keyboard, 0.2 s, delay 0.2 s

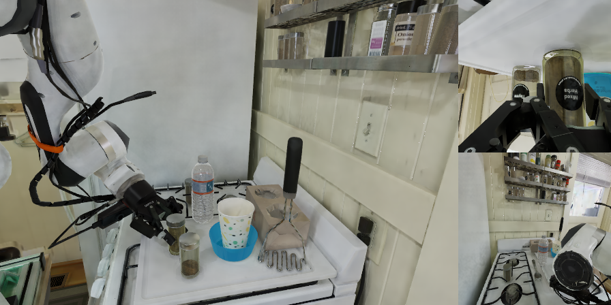R -114 401 546, 74 52 -42, 48 3 88, 42. Camera 513, 1 32 95, 100 -3 0

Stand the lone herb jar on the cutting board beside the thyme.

> x40
